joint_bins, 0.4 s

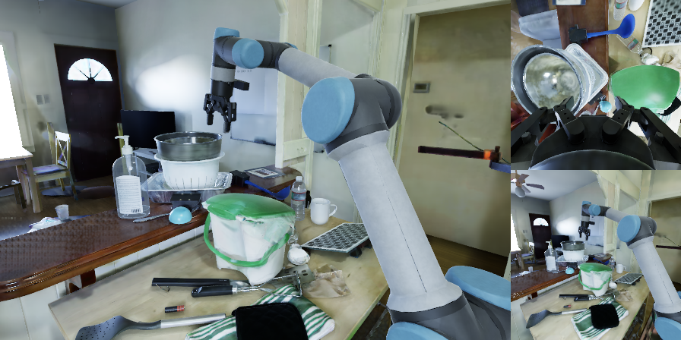R joints -194 -57 36 -81 -88 79, 764 -38 285, 20 -2 -98, -98 5 -20, 85. Camera 1 613 405, 65 -72 -26, -74 -67 1

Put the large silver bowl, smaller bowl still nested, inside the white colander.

done
